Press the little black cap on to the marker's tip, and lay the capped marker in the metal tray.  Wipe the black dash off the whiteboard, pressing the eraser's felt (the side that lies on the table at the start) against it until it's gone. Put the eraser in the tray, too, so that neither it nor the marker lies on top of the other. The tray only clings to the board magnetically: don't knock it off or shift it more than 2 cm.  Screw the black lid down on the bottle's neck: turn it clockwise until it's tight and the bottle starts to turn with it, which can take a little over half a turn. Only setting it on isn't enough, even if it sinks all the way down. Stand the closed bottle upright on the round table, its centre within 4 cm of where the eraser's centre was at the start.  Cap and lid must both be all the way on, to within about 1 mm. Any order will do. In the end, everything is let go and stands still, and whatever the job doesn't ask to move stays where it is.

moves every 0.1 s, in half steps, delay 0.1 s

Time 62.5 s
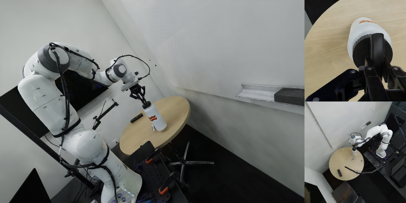C521 R424592492499600498400499498017e393473391

R535474458504494499490
R531480463504496499490
R525484472504496499490
R520488479505496497490
R511492489507496498490
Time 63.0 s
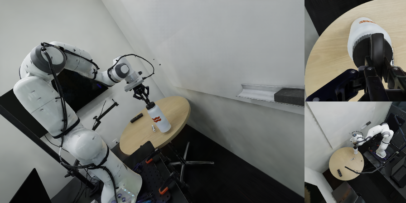C521 R431594484499600497400499496017e392472388

R505492495507498498490
R502492501
R499490502
R500488506
R502490509
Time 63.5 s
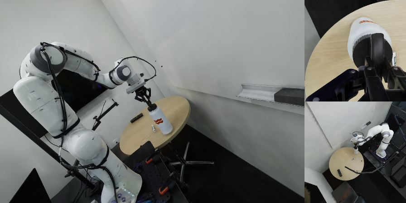C521 R432597482499600498400499495017e393472388

R504492509
R503490511
R503486511
R504484514
R504484514
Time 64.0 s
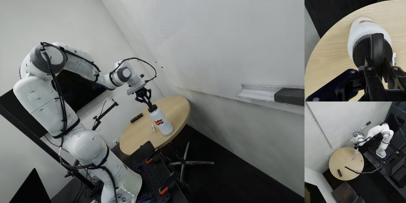C521 R432598482500600499400500495017e393472388

R504484514
R504484514
R503484511
R502484509
R502486507
R499488504
R498492501
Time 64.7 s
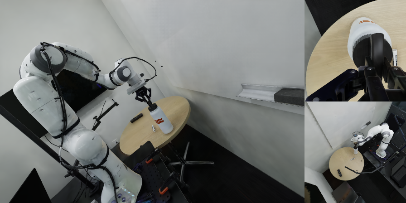C521 R432597483500600500400500495017e393472388

R496494499
R495496496
R495498495
R497500495
R497500495
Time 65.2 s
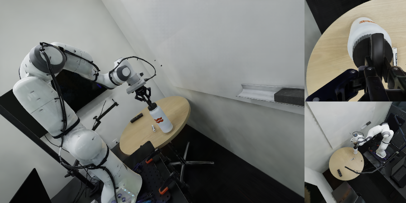C521 R432596484500600501400500495017e392472387

R499500496
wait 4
R500506500
R501512502
R501516504
R501522504
R503524505
R503524505
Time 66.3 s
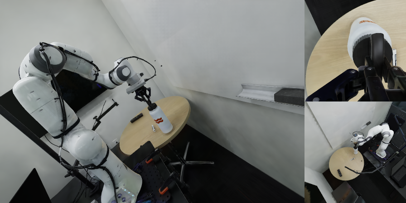C521 R432596483500600500400500495017e392472387

R502522507500500500528
R504518507500500500528
R504516507500500500528
R504516507500500500520
R503518505500500500511
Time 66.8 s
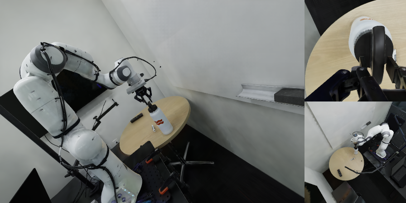C521 R432597483500600500400500495038e393472388

R503520505
R503518505
R503514505
R503510503
R503504503
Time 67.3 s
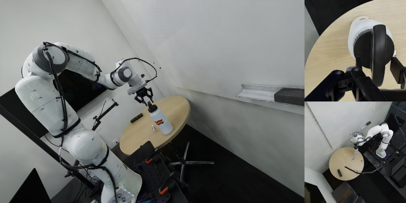C521 R432599484499600500400499495045e394473389

R504498501
R504496501
R502496501
R501484498
R499470498
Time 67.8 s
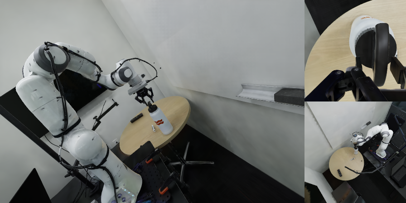C521 R432599484499600500400499494045e394473389

R496448499
R494430500
R488446520494498498500
R480472540494496500500
R478510556492496500500
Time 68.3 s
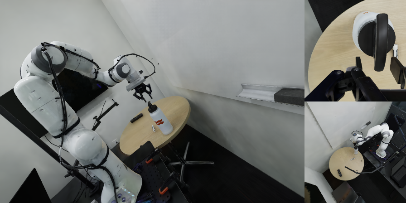C521 R433591488501600501400501493045e394473390

R479542569489496501500
R480560571489496503500
R483568576489498503500
R484568579489498503500
R484562579489498501500
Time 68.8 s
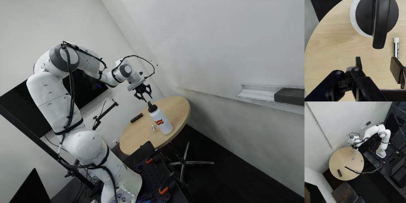C521 R430600501502600497401502490045e400479400

R479562575489496501500
R475566574489496501500
R476560564489496501500
R465564550488496499506
R456568538486496498506
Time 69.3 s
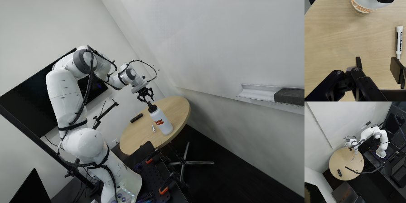C521 R427610512502600495401501486045e406487412

R453564526486498498506
R445566518486498498505
R440566512486496498500
R442566507487496496500
R438568506487496496500
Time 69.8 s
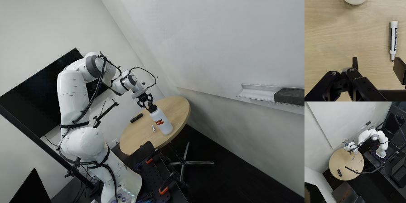C521 R417622517502599489401500483054e407496421

R437568503487496496500
R439566504487496496500
R447560504487496496506
R456552502489498495506
R465542500489498495500
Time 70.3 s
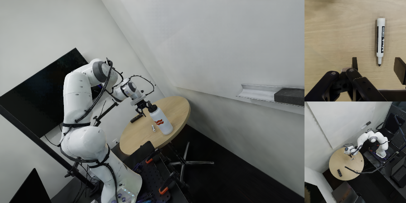C521 R404635519502599484402499480060e404504429

R473534499491498495500
R478526498491498495500
R484520498493500496500
R487518496493500496500
R487516496493500496500
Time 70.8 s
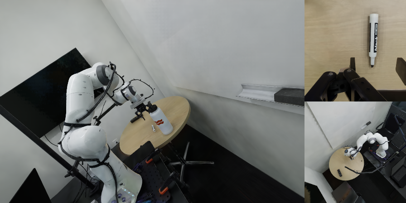C521 R400640519502598482402498479060e403508432

R487516494493498494500
R485516494491498493500
R487514494491500493500
R491510495493500496500
R495506495493500496500
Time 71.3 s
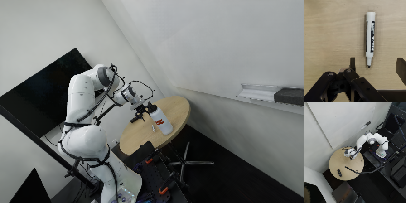C521 R398643520503598481402498478060e402510434

R498504493495500496500
R498502491495500495500
R498502491495500495500
R498500493495500496500
R497500495
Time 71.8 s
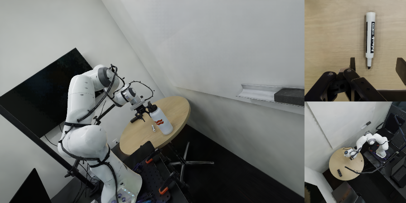C521 R398643519504598479402499478060e401511434

hold
hold
hold
hold
hold
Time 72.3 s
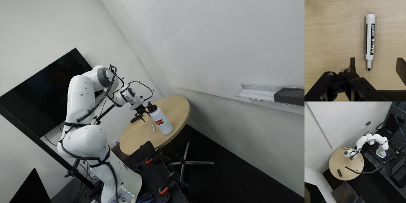C521 R398643519505597478402500478060e400511435

hold
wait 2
R497510497496500501484
R497520495490500499484
R498546491478500496479
R498564491472500494488
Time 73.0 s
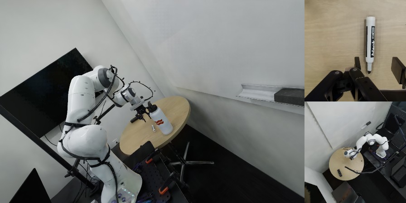C521 R398645518505597475402500478046e400513436

R499562498476500495492
R499564502483500495500
R503556503487500496500
R506546502488500497500
R507534504490500497500
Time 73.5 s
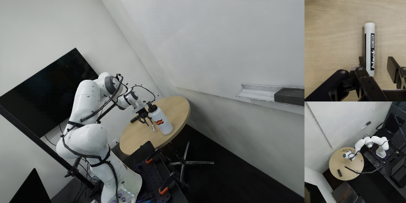C521 R397655515507592461402499479036e398525441

R507526504494498498500
R505522504
R506520502
R506516500
R506514500
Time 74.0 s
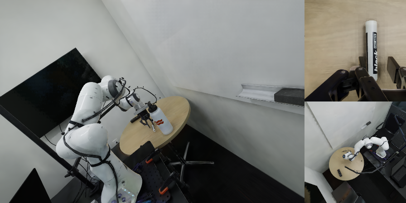C521 R397660514507591458402498480036e397531443

R506516500
R506514500
R506512502
R505510504
R505506505
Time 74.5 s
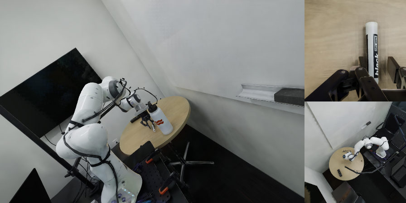C521 R398662513507590457402498480036e397532444

R506504508
R506504508
R506504508
R505504505
R505504505
R503504503
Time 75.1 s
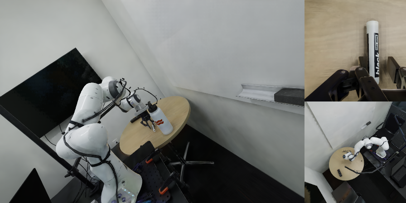C521 R398662513508590458402499479036e397532444

R504502501
hold
hold
hold
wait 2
R499500498500500500463
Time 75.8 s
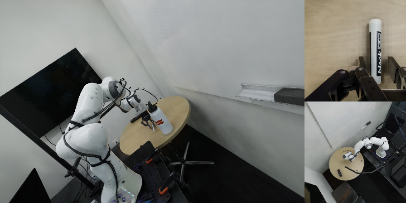C521 R398663514509591458402499478036e397532444

R499500498500500500463
R499500498500500500465
R499500498500500500475
R499500498500500500484
R499500498500500500484
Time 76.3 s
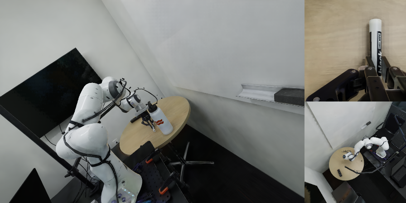C521 R398663514509591458403499478016e397531443

R499500498500500500484
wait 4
R499486498
R501472498
R504454501504506495490
R509436505507510490490
R518438511514520481490
R526446511518526472490
R532462511522532467490
R533474509523534463490
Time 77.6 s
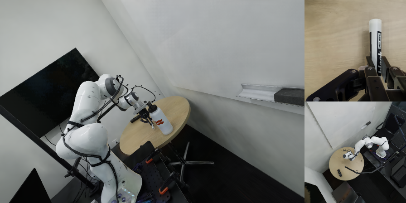C521 R400656517513593465401508486016e396526442

R532480511525536461490
R532480513526536459490
R533480515526538459490
R533478515528538460490
R534476518528538460490
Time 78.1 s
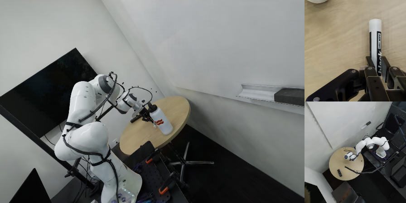C521 R407656521530592476407534512016e390522441

R534476518527536462490
R533476517529536462490
R531478517529536462490
R524476509533536465490
R520476503536536467490
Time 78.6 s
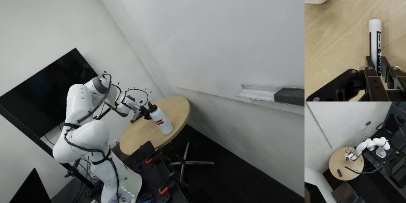C521 R413654525547587484422549538016e382521441

R512472493538534469490
R509468484540532470490
R505464476541532472490
R501460473543532473490
R502460471543530473490
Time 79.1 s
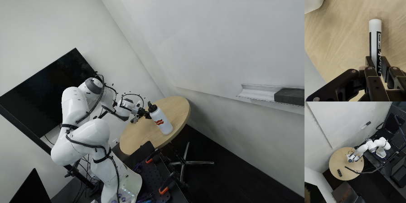C521 R415652524560580494439550561016e374519440

R502458471543530473490
R499460473543530473490
R499462475545530473490
R500462477545530473490
R500462477545530473490
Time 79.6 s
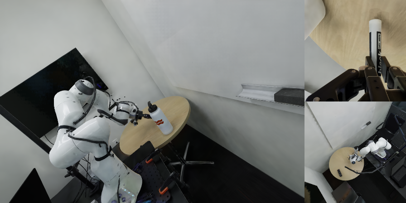C521 R415648519572569502460539583016e363516437

R502462478545530473490
R504464478544530471490
R505464481544530469490
R505466483542530468490
R506476487540526470490
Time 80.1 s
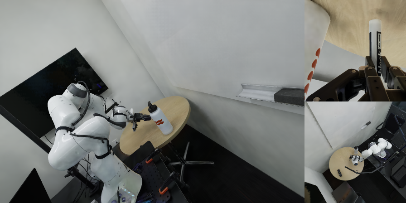C521 R415643514583555505483517597016e353517434

R505486491537524471490
R505498497527518478490
R503506505517512484490
R501510511511508489490
R502508515509506490490
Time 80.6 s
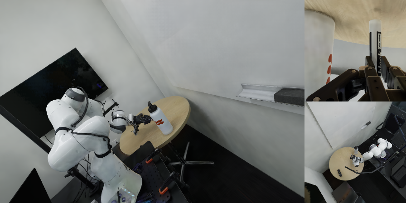C521 R416644510589546504493504600016e347521433

R500504516507506491490
R498504516507504491490
R496506515504504493490
R496504515504504493490
R496502515504504493490
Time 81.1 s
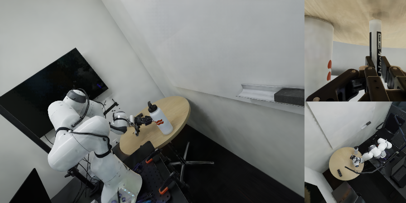C521 R417647511589545505493503600016e347524434

R494498513504504495490
R494496513504506495490
R494494513504506495490
R494494513504506495490
R493498509503504497490
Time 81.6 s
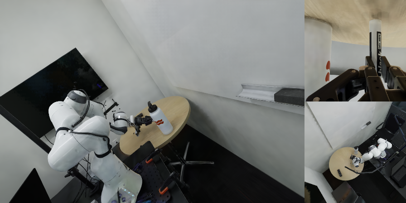C521 R417646512590543504494502600016e346525434

R495502505
R496504499
R497502497
hold
hold
